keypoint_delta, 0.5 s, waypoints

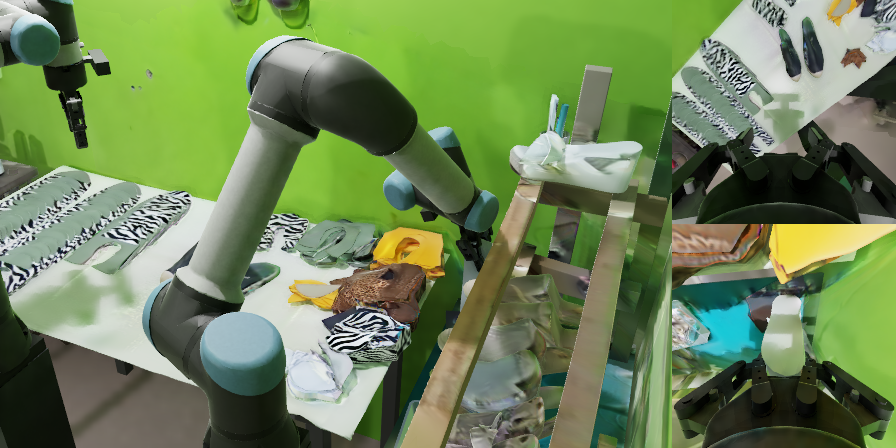R 321 834 1241, 40 90 -15, 48 -7 88, 43. L -516 566 1281, 0 100 0, 44 0 -90, 85. Camera 937, 0 52 86, 100 0 0

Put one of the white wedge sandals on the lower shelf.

R486471506518498535480504465 L500500500
